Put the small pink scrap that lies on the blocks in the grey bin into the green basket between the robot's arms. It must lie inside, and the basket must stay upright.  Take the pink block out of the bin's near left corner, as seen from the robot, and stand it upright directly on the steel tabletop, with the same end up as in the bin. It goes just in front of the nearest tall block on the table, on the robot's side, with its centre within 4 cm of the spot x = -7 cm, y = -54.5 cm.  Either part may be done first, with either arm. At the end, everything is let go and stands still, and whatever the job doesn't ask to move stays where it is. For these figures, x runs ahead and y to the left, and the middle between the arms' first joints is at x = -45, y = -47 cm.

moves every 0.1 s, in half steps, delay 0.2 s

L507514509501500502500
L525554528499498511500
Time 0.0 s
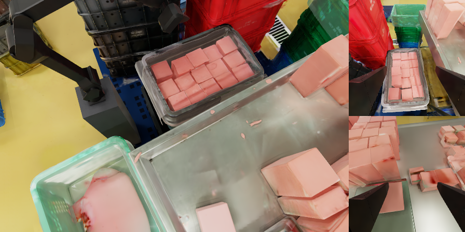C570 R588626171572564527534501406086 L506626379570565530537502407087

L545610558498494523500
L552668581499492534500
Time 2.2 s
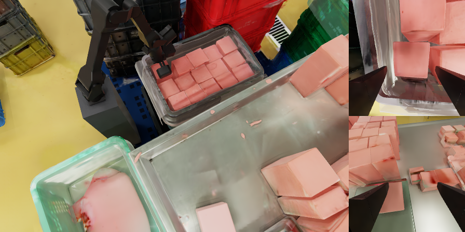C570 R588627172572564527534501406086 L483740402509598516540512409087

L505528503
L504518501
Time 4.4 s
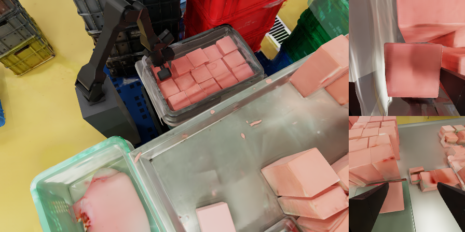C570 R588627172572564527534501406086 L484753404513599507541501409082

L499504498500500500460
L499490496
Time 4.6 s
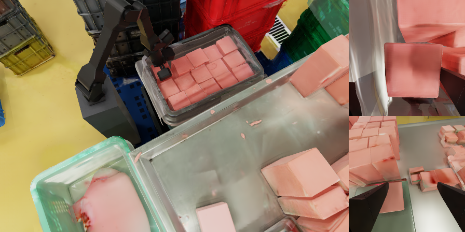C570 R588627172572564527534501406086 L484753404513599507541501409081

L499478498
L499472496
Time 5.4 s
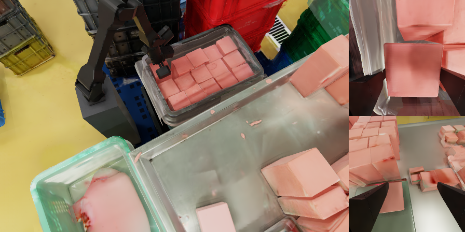C570 R588627172572564527534501406086 L483747403512599505541499409081

L508472506
L505468505
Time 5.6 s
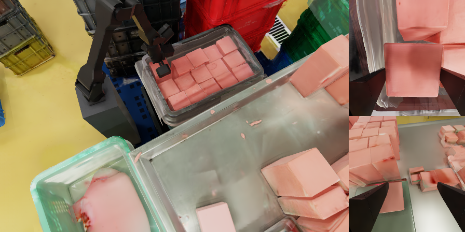C570 R588627172572564527534501406086 L483744403512599504541499409081

L506462507
L506464507
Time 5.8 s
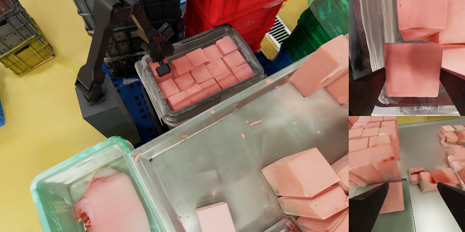C570 R588627172572564527534501406086 L483742403512599504541499409081

L505464505
L508460506
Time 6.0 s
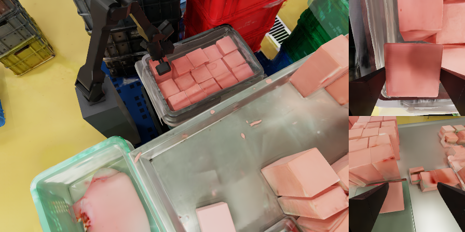C570 R588627172572564527534501406086 L483739403512599504541499409081

L507460504
L506462507
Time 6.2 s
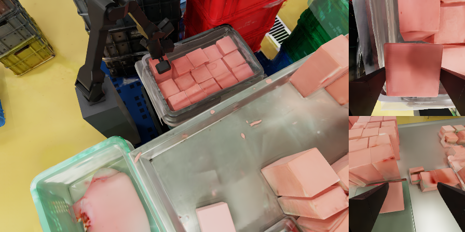C570 R588627172572564527534501406086 L483736403512599504541499409081

L505474505
L508472506
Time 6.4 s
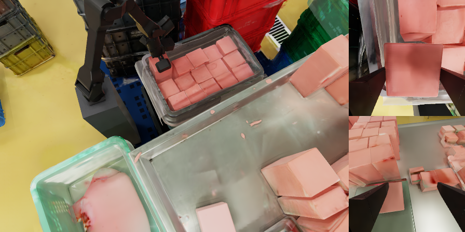C570 R588627172572564527534501406086 L484733403512599504541499409081

L503468503
L506462507
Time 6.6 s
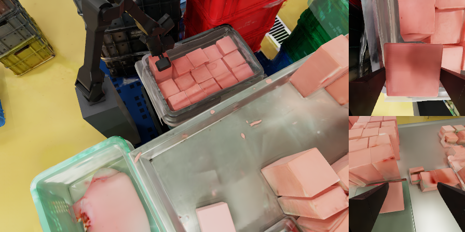C570 R588627172572564527534501406086 L484731403512599504541499409081

L506462507
L507460509
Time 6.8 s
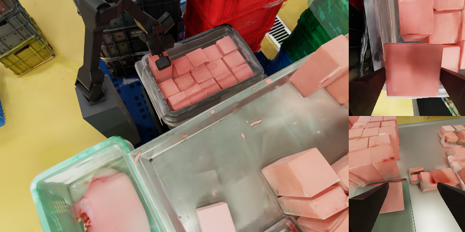C570 R588627172572564527534501406086 L484728403512599504541499409081

L506460507
L505462505
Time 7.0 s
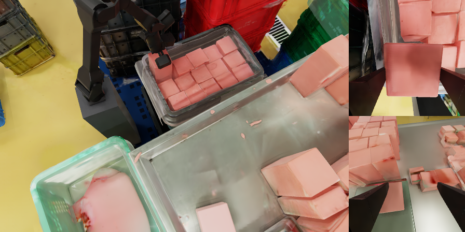C570 R588627172572564527534501406086 L484725403512599504541499409081

L507462504
L505472505
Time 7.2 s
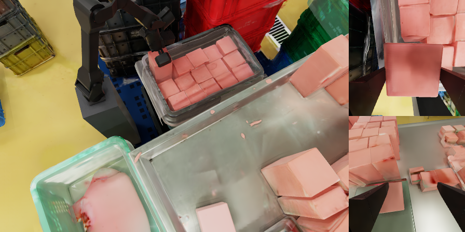C570 R588627172572564527534501406086 L484722403512599504541499409081

L505472505
L505468505
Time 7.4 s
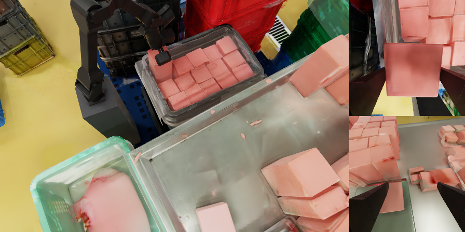C570 R588627172572564527534501406086 L484720403512599504541499409081

L505462505
L506460507
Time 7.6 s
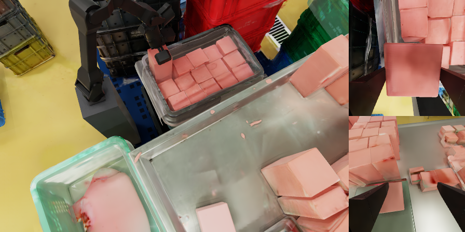C570 R588627172572564527534501406086 L484718403512599504541499409081

L505462505
L506460507
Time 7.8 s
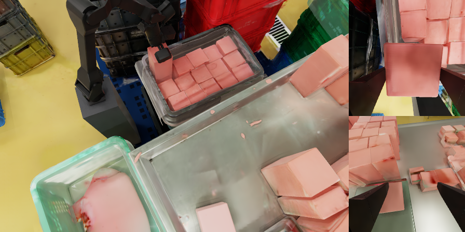C570 R588627172572564527534501406086 L484715403512599504541499409081

L505460505
L507458504
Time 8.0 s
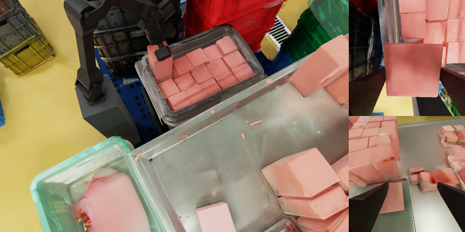C570 R588627172572564527534501406086 L484712403512599504541499409081

L505472505
L505484503
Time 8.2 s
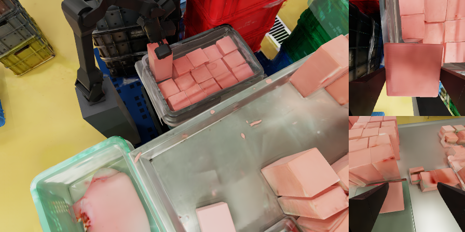C570 R588627172572564527534501406086 L485709404512599504541499409081

L503490503
L506490507
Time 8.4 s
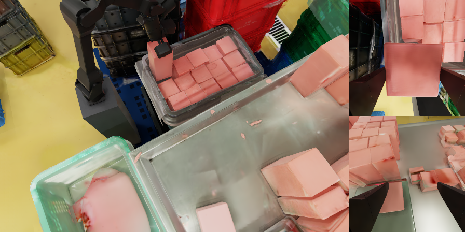C570 R588627172572564527534501406086 L485707404512599504541499409081

L504492505
L505490505
L503494503
